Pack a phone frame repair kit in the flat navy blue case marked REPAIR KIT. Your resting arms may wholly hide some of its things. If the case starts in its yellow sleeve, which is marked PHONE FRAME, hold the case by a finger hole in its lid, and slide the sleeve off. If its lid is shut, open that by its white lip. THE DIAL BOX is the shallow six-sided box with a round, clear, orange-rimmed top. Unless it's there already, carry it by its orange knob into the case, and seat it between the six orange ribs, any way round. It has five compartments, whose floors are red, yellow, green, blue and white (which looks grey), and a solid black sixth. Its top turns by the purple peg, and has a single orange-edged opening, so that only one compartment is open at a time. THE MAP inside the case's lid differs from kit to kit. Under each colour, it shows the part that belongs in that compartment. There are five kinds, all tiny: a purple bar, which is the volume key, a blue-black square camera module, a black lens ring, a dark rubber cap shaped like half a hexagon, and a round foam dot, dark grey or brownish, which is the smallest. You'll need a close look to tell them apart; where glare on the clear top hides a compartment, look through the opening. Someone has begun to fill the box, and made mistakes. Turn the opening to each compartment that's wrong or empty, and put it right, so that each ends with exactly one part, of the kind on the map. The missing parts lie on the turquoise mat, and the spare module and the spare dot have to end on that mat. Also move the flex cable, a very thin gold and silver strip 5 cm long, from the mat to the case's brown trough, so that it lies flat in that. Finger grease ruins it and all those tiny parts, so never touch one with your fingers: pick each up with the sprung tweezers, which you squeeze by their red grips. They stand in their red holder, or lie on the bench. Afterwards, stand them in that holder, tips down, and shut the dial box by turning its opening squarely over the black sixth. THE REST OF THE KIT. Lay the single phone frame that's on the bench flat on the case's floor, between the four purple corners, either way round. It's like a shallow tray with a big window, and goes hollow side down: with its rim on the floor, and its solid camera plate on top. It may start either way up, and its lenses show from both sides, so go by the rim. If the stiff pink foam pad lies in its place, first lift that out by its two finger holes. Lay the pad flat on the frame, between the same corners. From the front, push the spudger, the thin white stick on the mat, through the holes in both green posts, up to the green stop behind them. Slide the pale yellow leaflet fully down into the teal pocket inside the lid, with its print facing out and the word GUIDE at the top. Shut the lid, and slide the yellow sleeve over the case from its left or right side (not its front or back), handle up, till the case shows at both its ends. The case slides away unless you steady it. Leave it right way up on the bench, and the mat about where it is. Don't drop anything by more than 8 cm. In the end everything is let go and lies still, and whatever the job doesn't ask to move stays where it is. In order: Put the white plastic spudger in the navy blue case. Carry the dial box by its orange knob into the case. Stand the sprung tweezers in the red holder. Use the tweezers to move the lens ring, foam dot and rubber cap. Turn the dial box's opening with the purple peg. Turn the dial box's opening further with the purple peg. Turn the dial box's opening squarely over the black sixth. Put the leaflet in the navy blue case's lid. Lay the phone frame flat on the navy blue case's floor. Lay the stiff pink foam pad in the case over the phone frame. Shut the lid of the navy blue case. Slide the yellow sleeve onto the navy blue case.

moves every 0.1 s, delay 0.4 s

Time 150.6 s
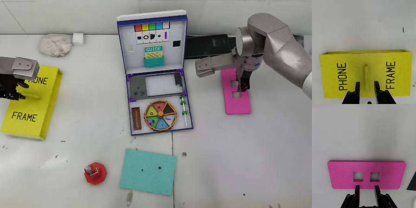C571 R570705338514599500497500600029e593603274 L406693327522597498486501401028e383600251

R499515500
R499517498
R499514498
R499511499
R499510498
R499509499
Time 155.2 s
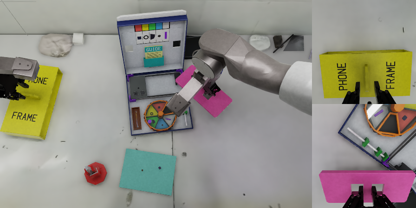C571 R539702332509599510428499570015e585598277 L406693327522597498486501401028e383600251

R474501506500482500490
R475501506501482500490
R474502507501482500490
R474503508500482499490
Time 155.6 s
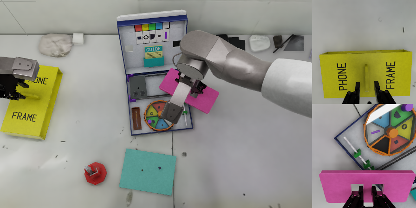C571 R528702333506599512412500547015e578598279 L406693327522597498486501401028e383600251

R476503509500483499490
R479503509501486500490
R484502508501489500490e489513502
R492501504500495499490e496511501
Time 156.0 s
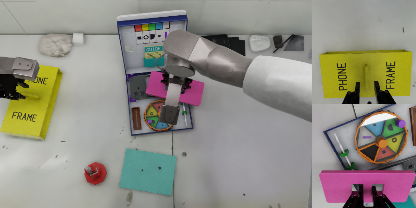C571 R517703335502599514402499522015e570600281 L406693327522597498486501401028e383600251

R493502503500496500490
R492502504500494500490
R492501504500495500490
R494501504500496500490
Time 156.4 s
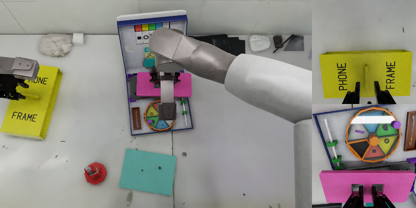C571 R510704338500599515400500503015e564603282 L406693327522597498486501401028e383600251

R494501504500496499490
R494501505501495499490
R493501504501495500490e497510500
R498501503e501511500
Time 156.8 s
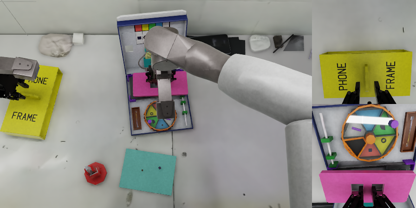C571 R506704340499599514400499496015e561605283 L406693327522597498486501401028e383600251

hold
R502500501
R503499501
R503500501
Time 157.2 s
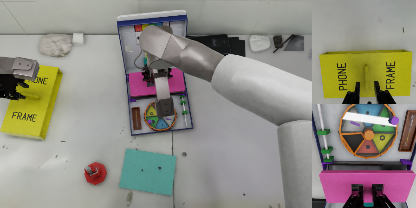C571 R503705341498599515401500489015e559608283 L406693327522597498486501401028e383600251

R501499501
R500499501
hold
hold
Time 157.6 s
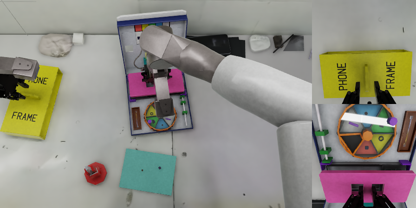C571 R503705341498599514401499489015e559609283 L406693327522597498486501401028e383600251

R500504501
R500508501
R500508499499500499490
R500508499
R500508499
R500509499e502512500
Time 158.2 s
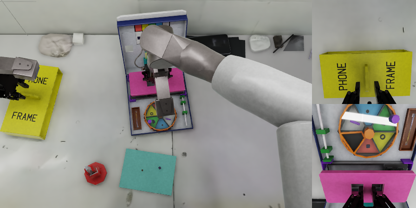C571 R504706342498599515401500489016e559609283 L406693327522597498486501401028e383600251

R500506499e503511500
R499506497
R500506499
R500505500500500500514
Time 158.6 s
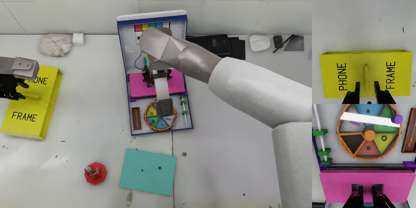C571 R504708342499599514401501489016e558611283 L406693327522597498486501401028e383600251

R500502499500500500514
R499501499500500500511
hold
hold
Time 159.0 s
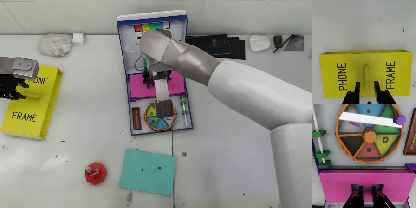C571 R504710342499599514401501489016e558614283 L406693327522597498486501401028e383600251

hold
hold
hold
hold
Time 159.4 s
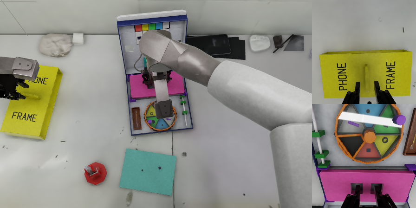C571 R504710342499599514401501489028e558614283 L406693327522597498486501401028e383600251

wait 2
R500498500
R500495500
R501490500
R501486501
R501477502
R500470502
R501460508499506505515e514488500
R503454512496513510515e518488499
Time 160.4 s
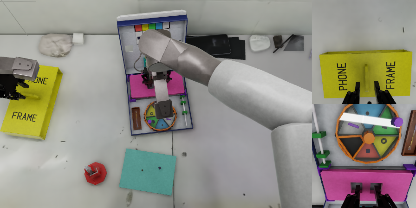C571 R504709341499599514401501489028e559613283 L406693327522597498486501401028e383600251

R505454515495516512509
R506455517496516511500
R506458516496516511500
R506461516496516511500
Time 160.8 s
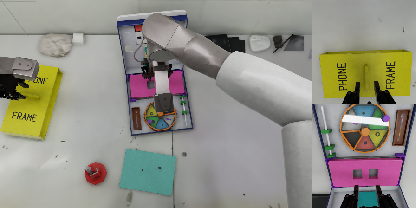C571 R504696342496599511400496495037e562608283 L406693327522597498486501401028e383600251

R507465516496516511500
R506467516496515511500e509485497
R506470515496515511500e508485497
R509472517497516510500
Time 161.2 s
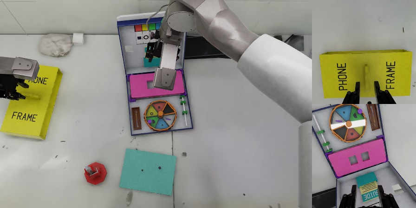C571 R505680347481598506404480519042e567604282 L406693327522597498486501401028e383600251

R509476515496516510500
R507478514495516511500
R506482514495516511500
R507486513495515511500
